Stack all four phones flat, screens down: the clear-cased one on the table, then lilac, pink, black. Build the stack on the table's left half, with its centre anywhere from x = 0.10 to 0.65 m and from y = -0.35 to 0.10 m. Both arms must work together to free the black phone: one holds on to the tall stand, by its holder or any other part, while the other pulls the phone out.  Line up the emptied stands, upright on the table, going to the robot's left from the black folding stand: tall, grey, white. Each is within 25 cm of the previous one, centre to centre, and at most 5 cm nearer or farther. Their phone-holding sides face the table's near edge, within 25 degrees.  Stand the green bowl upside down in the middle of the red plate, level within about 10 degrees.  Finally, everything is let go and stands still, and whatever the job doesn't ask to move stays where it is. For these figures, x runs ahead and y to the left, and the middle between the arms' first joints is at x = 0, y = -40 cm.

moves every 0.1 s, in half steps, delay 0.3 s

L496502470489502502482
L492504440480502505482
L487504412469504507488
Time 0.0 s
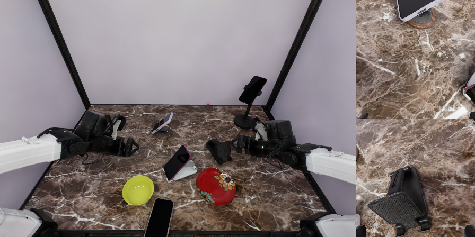C540 R568641366465563570592537512095 L453639362546572552588470463095

L491498426474502504500
L489500420473502505481
L489500416469500507481
L491498405466502506488
L492492421473500505500
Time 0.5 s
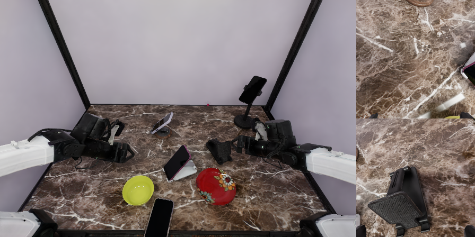C540 R568641366465563570592537512095 L451641350543581540589470466065

L492488432477498505481
L494486443479498503481
L495484449481498504488
L495482456485498502500
L496482463488498503500
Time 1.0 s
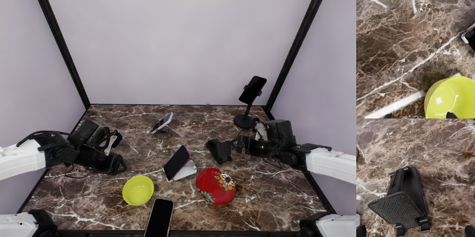C540 R568641366465563570592537512095 L449643336538589526590470469041

L498482469489498502500
L499482475491496501500
L499482479493496500500
L499482479495496499500
L500480481495498499500
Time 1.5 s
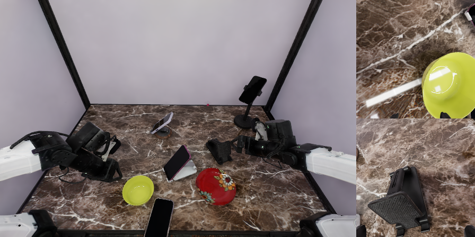C540 R568641366465563570592537512095 L447643329535592519592471472040

L502480485
L504482491
L504482495
L506482499
L504480500
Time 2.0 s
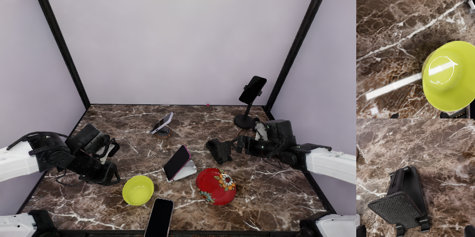C540 R568641366465563570592537512095 L447643326533593517592472473040

L504480500
L504482500
L504488500
L503496498
hold
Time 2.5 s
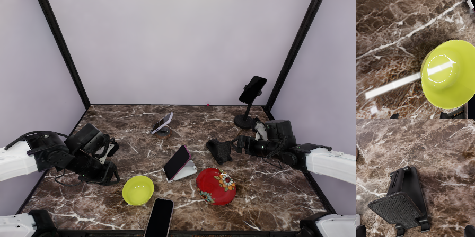C540 R568641366465563570592537512095 L447640327534592518592471473040

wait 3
L514528503
L523554507
L527562510
L521572511
L520560514
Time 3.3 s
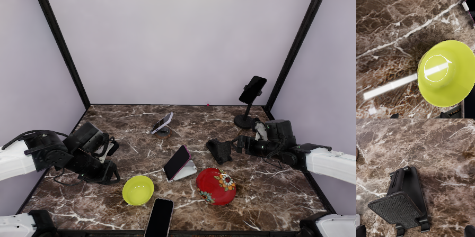C540 R568641366465563570592537512095 L449643326535592516591470473040

L519554516
L515546514
L510542513
L507538512
L503538510
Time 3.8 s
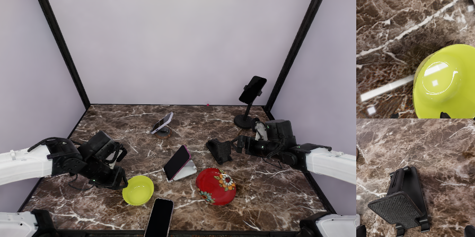C540 R568641366465563570592537512095 L453652327535592515591469473040

L501538509
L500536507
L499536505
L498534504
L495530503
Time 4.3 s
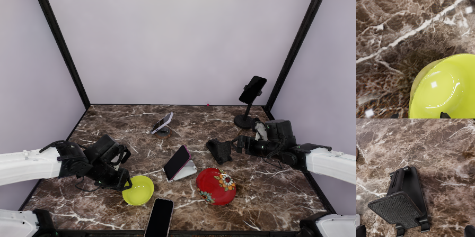C540 R568641366465563570592537512095 L455655328537592516591468473040

L492524502
L489520502
L488520500501498506500
L488522500501498506500
L488522500501498506500
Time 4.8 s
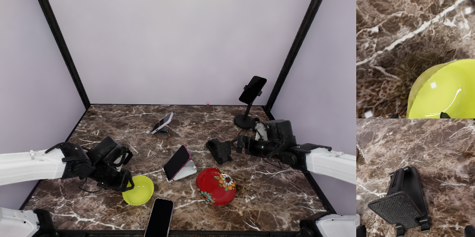C540 R568641366465563570592537512095 L456657329537591516591468473040

L488518500
L491512501
L498504504
hold
hold
